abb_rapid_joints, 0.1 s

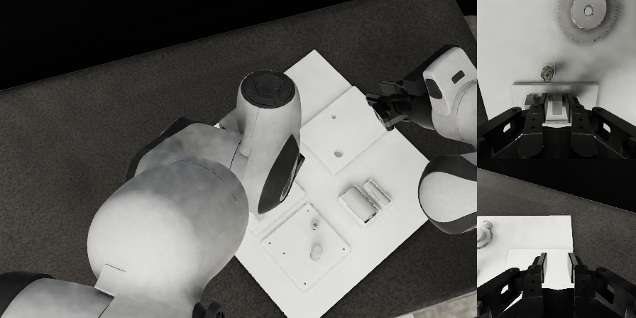R joints -86 35 60 -152 -29 196 -76, 530 -327 137, 63 28 -72, 39 -92 -2, 27. L joints -26 32 -11 -117 1 143 -104, 447 -108 36, -13 -2 -99, 38 -93 -3, 24. Camera 163 41 1033, 34 -11 -93, -30 -95 0
T_ROB_R: MoveAbsJ [-86.4,34.7,60.4,-151.7,-28.5,196.1,-75.8], vmax, fine, tool0;
T_ROB_R: g_MoveTo 27.1;
T_ROB_L: MoveAbsJ [-26.2,31.7,-11.2,-116.7,0.7,142.6,-103.8], vmax, fine, tool0;
T_ROB_L: g_MoveTo 23.9;

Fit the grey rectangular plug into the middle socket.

T_ROB_R: g_MoveTo 27.2;
T_ROB_L: MoveAbsJ [-25.4,28.2,-11.5,-116.9,0.0,140.1,-103.2], vmax, fine, tool0;
T_ROB_L: g_MoveTo 24.5;
